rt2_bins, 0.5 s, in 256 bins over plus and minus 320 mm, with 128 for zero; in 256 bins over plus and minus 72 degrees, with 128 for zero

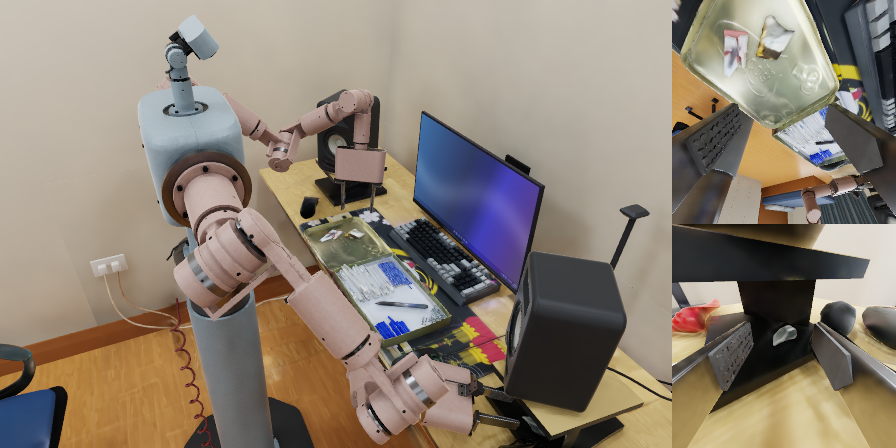R 499 -563 57, 84 -53 -14, -53 -85 0, 57. L 466 152 154, -14 -22 -97, 82 -58 1, 82. Camera -72 -994 953, 31 76 -56, 93 -38 0

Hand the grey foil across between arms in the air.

0 142 119 119 128 128 128 83 128 128 128 128 128 128 1
